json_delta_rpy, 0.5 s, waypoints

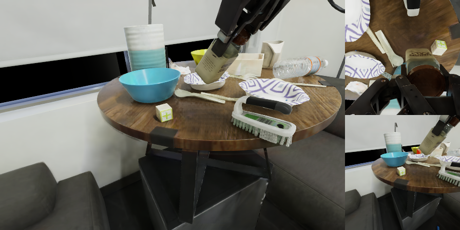R 374 241 149, 56 6 -83, -9 100 2, 46. Camera 174 497 187, 74 -48 -47, -57 -82 -6

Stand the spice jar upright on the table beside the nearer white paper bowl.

{"arm": {"position": {"x": -39.6, "y": -191.2, "z": 6.6}, "rotation": {"roll": -3.0, "pitch": 19.0, "yaw": 2.5}, "grip": 0.06}}
